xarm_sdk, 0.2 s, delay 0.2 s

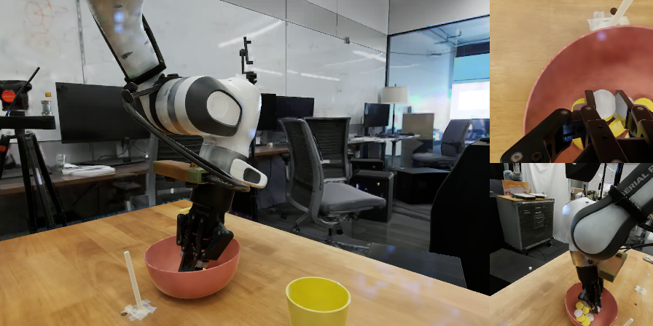R 515 95 37, -39 -3 -92, -7 100 0, 28. Camera 270 -352 296, 63 76 -14, 77 -64 -2
arm.set_servo_cartesian([515.2, 95.0, 36.7, 179.9, -22.9, -175.7])
arm.set_gripper_position(270)

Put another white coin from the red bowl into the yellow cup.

arm.set_servo_cartesian([549.8, 59.5, 99.0, 180.0, -3.3, -175.5])
arm.set_gripper_position(1)
